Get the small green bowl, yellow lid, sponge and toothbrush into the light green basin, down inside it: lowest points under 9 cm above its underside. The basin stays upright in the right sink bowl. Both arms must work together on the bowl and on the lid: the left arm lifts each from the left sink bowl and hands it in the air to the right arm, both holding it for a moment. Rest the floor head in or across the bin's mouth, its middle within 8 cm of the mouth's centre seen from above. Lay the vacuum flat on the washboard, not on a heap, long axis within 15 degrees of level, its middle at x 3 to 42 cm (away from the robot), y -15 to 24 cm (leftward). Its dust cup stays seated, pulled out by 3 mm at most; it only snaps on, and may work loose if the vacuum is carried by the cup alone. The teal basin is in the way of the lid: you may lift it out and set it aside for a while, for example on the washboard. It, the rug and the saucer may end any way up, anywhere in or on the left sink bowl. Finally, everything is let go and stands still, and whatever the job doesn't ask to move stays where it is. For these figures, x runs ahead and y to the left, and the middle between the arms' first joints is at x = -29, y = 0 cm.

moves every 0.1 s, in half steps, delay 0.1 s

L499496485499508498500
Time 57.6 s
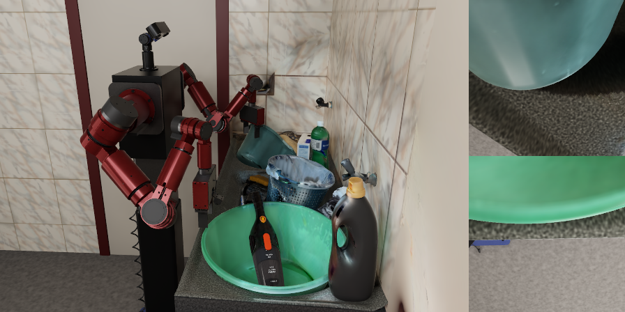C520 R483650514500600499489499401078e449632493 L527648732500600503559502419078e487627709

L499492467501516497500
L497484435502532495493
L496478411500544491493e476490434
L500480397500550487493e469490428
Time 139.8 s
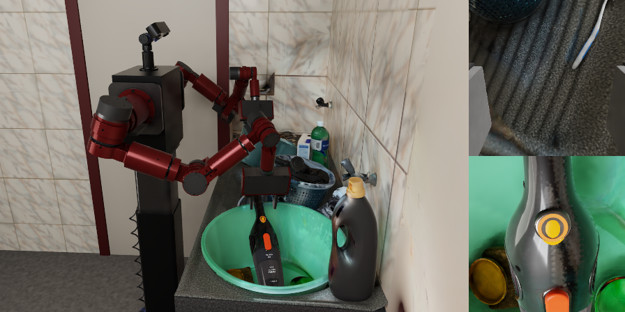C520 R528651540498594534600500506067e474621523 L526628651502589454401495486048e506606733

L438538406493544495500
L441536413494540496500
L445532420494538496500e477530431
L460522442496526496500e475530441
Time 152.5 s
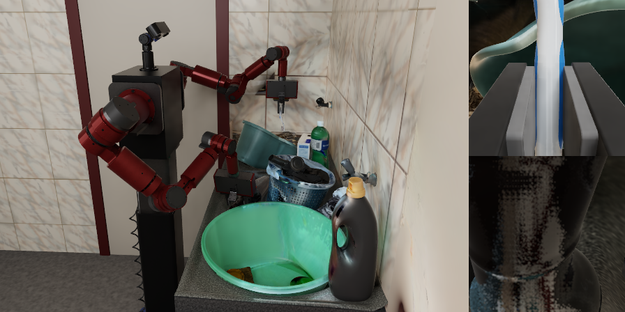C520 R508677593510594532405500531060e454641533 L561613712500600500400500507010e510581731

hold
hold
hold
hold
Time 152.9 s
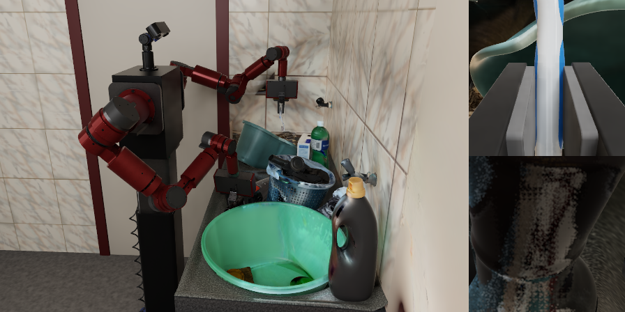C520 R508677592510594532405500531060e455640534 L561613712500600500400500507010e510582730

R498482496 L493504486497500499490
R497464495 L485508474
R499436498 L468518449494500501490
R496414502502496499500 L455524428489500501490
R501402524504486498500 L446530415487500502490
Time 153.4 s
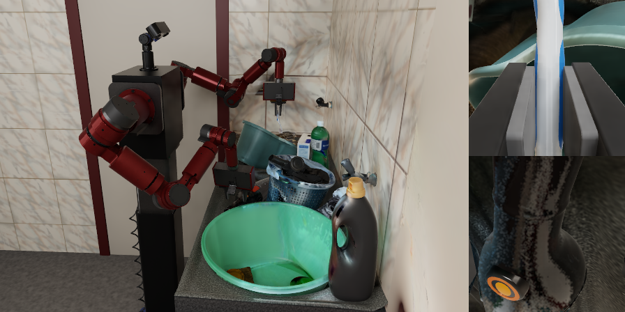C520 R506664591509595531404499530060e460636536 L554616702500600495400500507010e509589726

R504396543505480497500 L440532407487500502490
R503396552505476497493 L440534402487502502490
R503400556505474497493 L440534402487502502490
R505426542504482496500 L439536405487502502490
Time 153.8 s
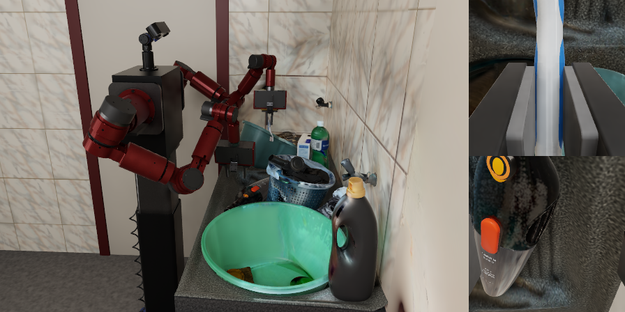C520 R506643602503593536401499512055e469626542 L542623682499599486400500506010e504602715

R504452527503488496500e515470535 L439540405487502502490
R500478513500494500500e503488528 L438542408487500502490
R497492508 L438544408487500502490e465550470
L440546407487502502490e467546478
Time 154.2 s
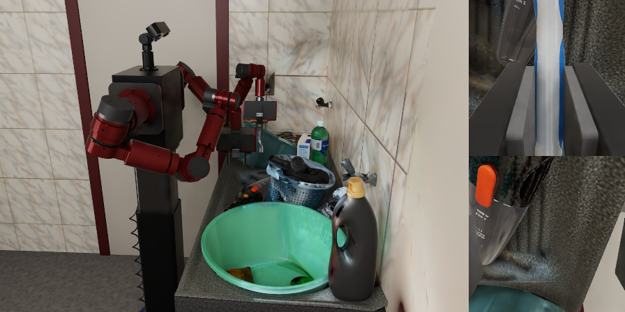C520 R506637605502593537400500507055e472620548 L529631661499597476400500506010e496614704

L442548415489502501490
L439550414489500501490
L438550412489500501490
L445546420490502503490
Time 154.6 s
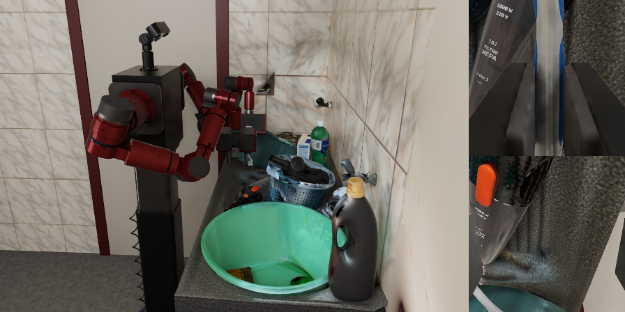C520 R506637605502593537400500507055e472620548 L517642642499595468400501506010e488623700

L448544427490502503490e476528496
L463532449492500502490e489518505
Re494506510 L478522473
Re494506510 L489510487
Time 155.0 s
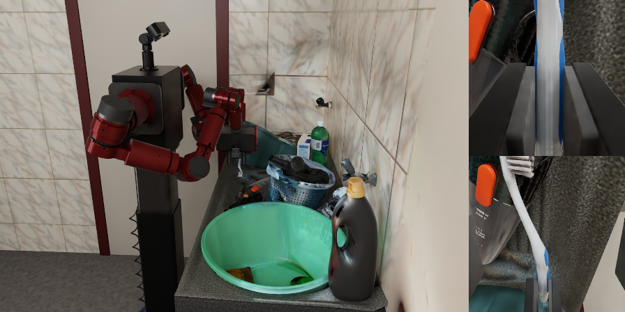C520 R507637605503593536400500508055e472620548 L509649630498593462400500506010e483628698

L496502497
hold
hold
hold
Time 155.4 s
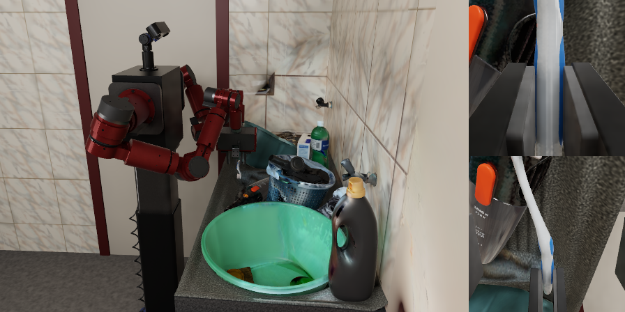C520 R507637605503593537400500507055e472620549 L508649630498593462400500507010e483628698

hold
hold
hold
R505518506502490499488
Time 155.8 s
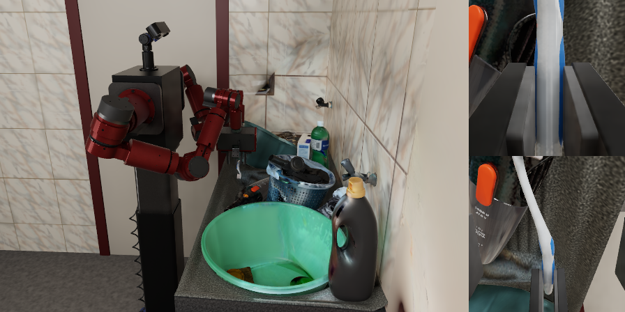C520 R506637605503593537400500507055e472620549 L508649630498593462400500506010e483628698

R512534514502482499488
R511548517500482500483
R508556521500480500486
R504550516499490503491
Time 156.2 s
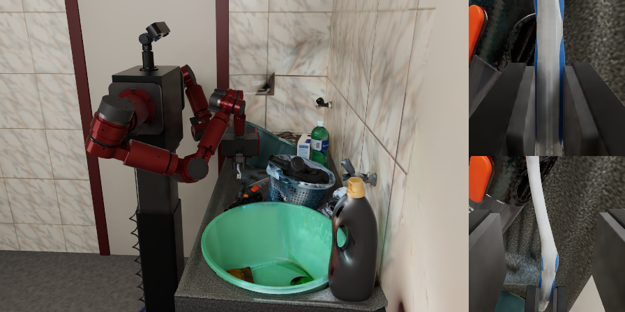C520 R509646609498592538400501492032e471622549 L508649630498593462400500506010e483628698

R500540513499500503494
R497520508500500500472
R498506501500498500473
R500500500500500500490
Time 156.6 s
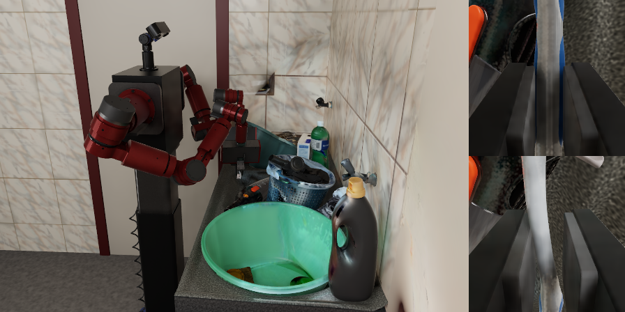C520 R509651611496592538400500490007e469624549 L508649630498593463400500507010e483628698

R500500500500502500494
R500500500500502500494
R502500499500502500494
hold
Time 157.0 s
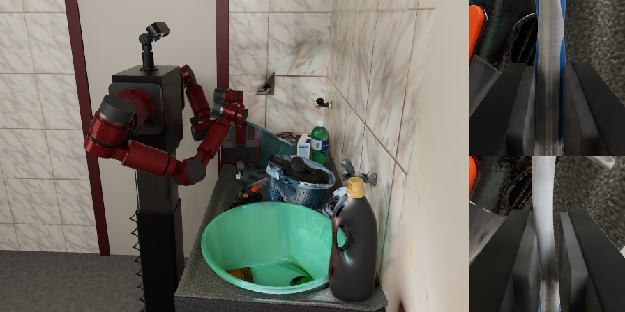C520 R509651611497592538400500490007e469624549 L508649630498593463400500507010e483628698

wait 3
L500500500500500500524
L500500500500500500524
L500500500500502500513
hold
hold
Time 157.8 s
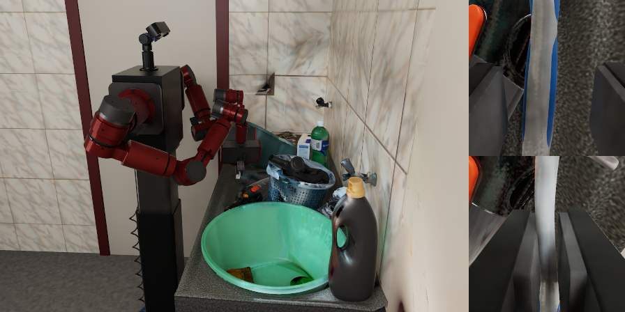C520 R509651611497592538400500492007e469624549 L508649630498593463400500506033e483628698

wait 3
L501484506
L502470513
R498498483 L504454531
R495496467 L506442553
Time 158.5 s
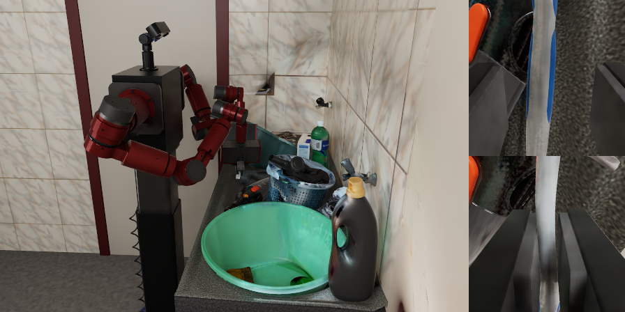C520 R509651609497592538400500491007e469625547 L508643633497593463400500507033e485626698

R494492434 L508448570e529488532
R494488407 L511458581e530494543
R502482392500504500494 L512472565
R510478386499508498494 L508482538
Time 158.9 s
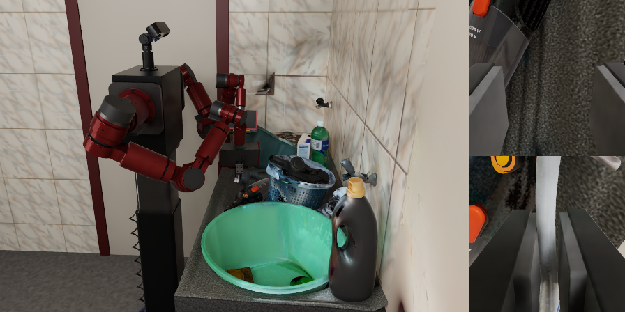C520 R507648591497593538400500492007e469627538 L510634648497593463400500507033e489624703

R521474385499510498494e505500446 L504492518
R527470384499510498494e508492449 L502498504
R531468388501510497494
R533470387501512497494 Le509498513
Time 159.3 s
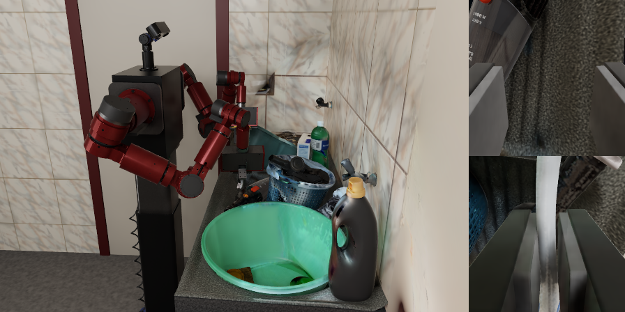C520 R512642567501593538400501498007e470626525 L510633651498593462400500507033e490624704

R534482385500512496494 Le509498513
R536494384500512496494
R537516386499514498494
R537532390499514498494
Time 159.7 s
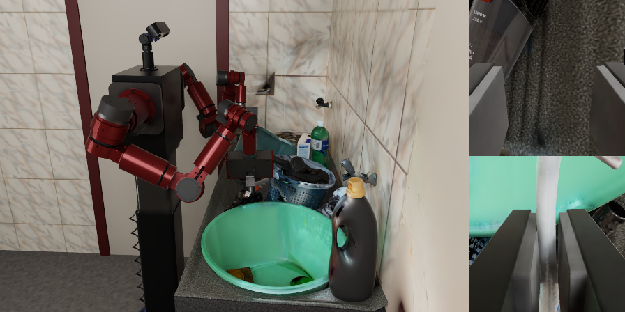C520 R520641542507593537400504507007e469624512 L511633651498593463400500507033e491623705

R533556401499512498494
R532576412499510498494
R528592426498510501494
R523600435498510501494
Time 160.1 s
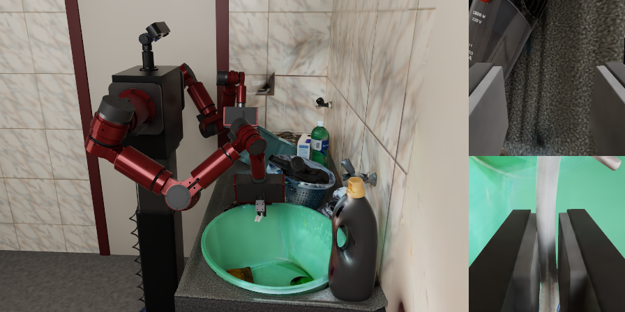C520 R528656523512592536401507515007e464626503 L511633651497593463400500507033e491623706

R520606450500506500494
R519612462501504502494
R517616480 Le505498511
R513618494 Le505498511
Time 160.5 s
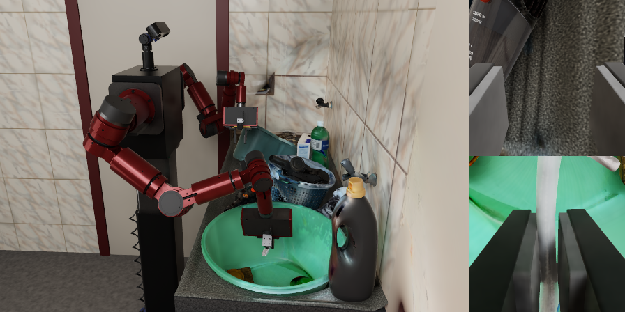C520 R534680514514592536402507518007e460629502 L510633651497593462400500507033e491623706

R506612504
R506604508
R504582507
R501558506
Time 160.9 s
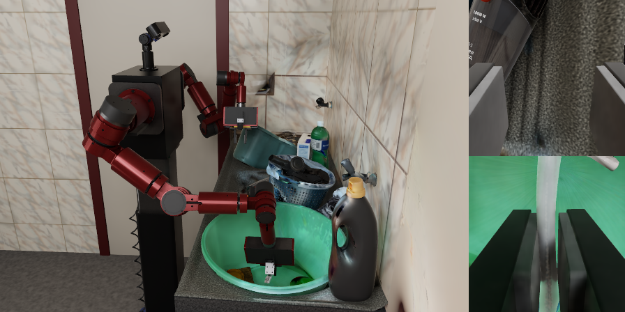C520 R536703515513592536402507518007e462630506 L511633651498593463400500507033e491623707

R500544504
R499536503
R499518503500502500520
R499502503500502500520
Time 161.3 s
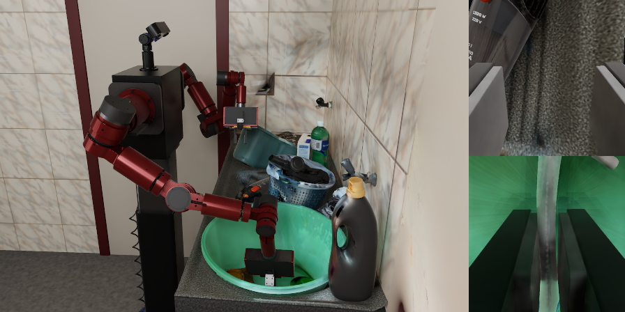C520 R536710516513592536402507519016e464629509 L511633651497593463400500507033e492623707

R498502501500500500510
hold
hold
hold
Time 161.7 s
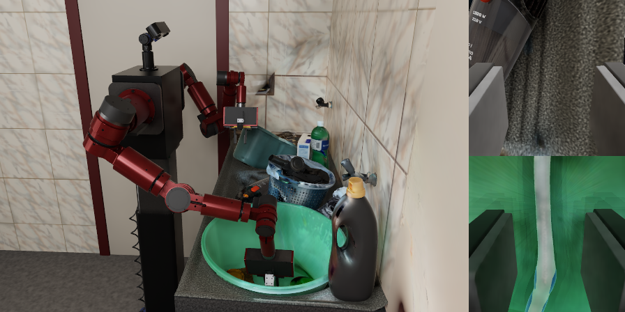C520 R536710516513593536402507519026e463630508 L511633651497593463400500507033e492623707

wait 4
R497482495
R496464487
R487434482498502501500
R478406482496504502500
R470392488492506502500
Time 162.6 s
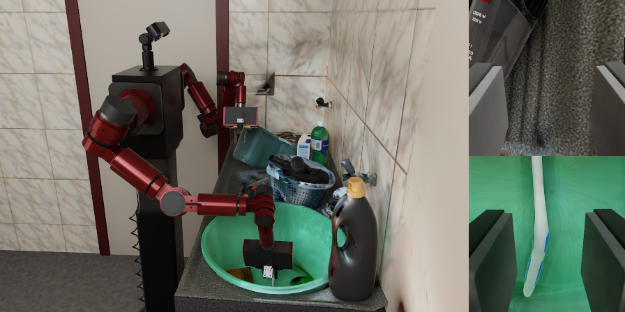C520 R532696513512593535402505520026e459631504 L511633651497593463400500507033e492623707

R463386498490508503500
R464386504490506503500
R462384505491506504500
R467388505490508503500
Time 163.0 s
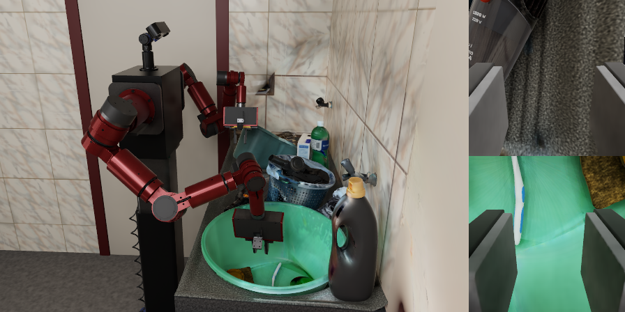C520 R523671514510596527403503525026e457631500 L511633651497593463400500507033e492623707

R471394505492508502500
R480422505496504500500
R488450504496502500500
R495476503
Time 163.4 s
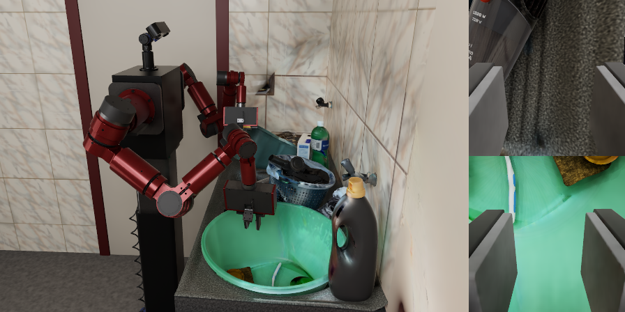C520 R518654514509597521404502529026e460628499 L511633651497593463400500507033e492623707

R501494502
hold
hold
hold
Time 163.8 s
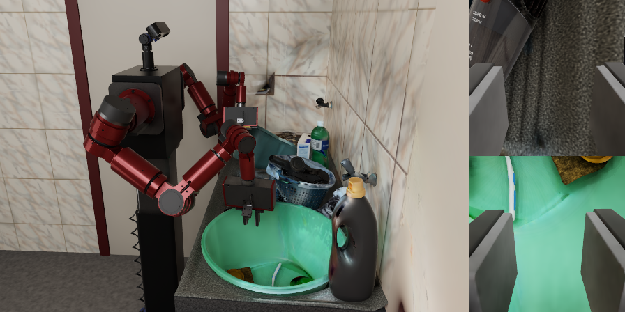C520 R518653514509597521404503529026e461627499 L511633651497593463400500507033e492623707

hold
hold
hold
hold
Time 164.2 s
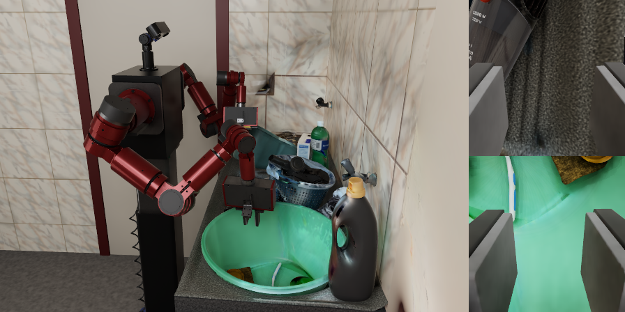C520 R518653514509597521404503529026e461627499 L511633651497593462400500507033e492623707

hold
hold
hold
hold
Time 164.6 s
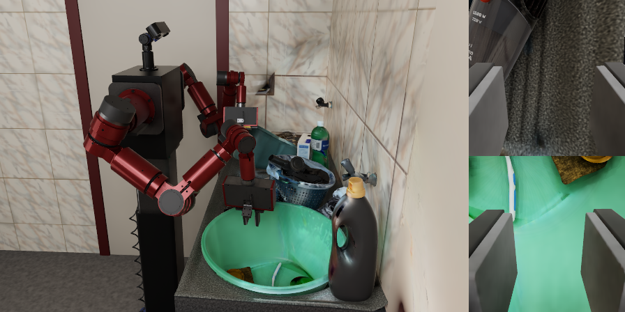C520 R518653514509597521404503529026e461627499 L511633651497593462400500507033e492623707

hold
hold
hold
hold
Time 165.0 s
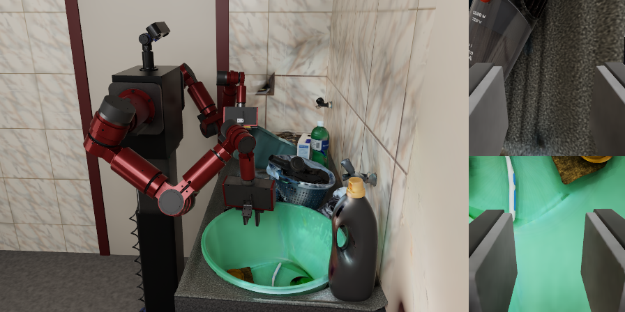C520 R518653514509597521404503529026e461627499 L511633651497593462400500507033e492623707

done
